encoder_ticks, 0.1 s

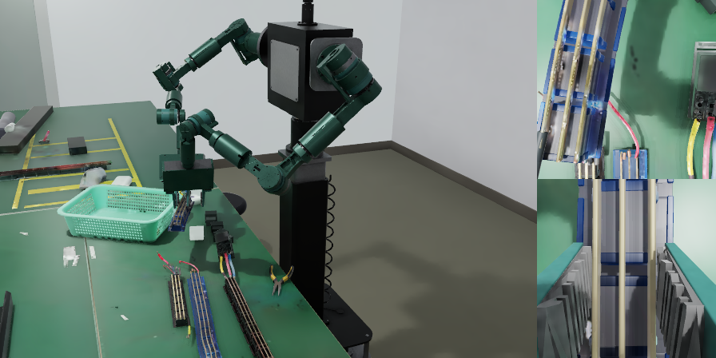R joints -34 80 10 -71 56 56 9, 426 -17 181, 14 40 -90, 92 -39 -3, 27. L joints 42 86 -52 -78 -50 94 40, 433 111 232, -7 -42 -91, -99 17 -1, 79. Torso joints 55. Base. Camera 790 1725 907, -34 -88 -34, -93 36 0
1666,2953,2163,1243,2685,2687,2151,27,2530,3027,1459,1157,1478,3119,2504,79,55,0,0,2048

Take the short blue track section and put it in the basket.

1607,2916,2266,1217,2605,2735,2234,16,2530,3027,1459,1157,1478,3119,2504,80,55,0,0,2048
